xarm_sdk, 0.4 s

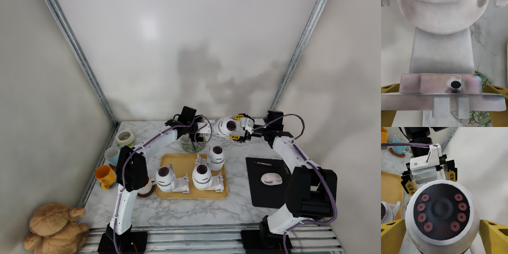R 413 -201 284, 45 87 -21, 78 -27 56, 79. L 485 -62 200, 52 -56 -64, -78 -1 -63, 88. Camera -116 -2 841, 69 1 -72, -1 -100 -2
right.set_servo_cartesian([413.2, -201.3, 283.9, 110.9, -53.3, 135.3])
right.set_gripper_position(719)
left.set_servo_cartesian([485.5, -61.8, 199.6, -135.6, -26.6, -112.6])
left.set_gripper_position(802)

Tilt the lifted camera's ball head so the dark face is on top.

right.set_servo_cartesian([416.3, -205.3, 286.2, 114.1, -53.0, 130.4])
right.set_gripper_position(341)
left.set_servo_cartesian([485.9, -64.8, 205.5, -134.5, -27.4, -113.5])
left.set_gripper_position(432)
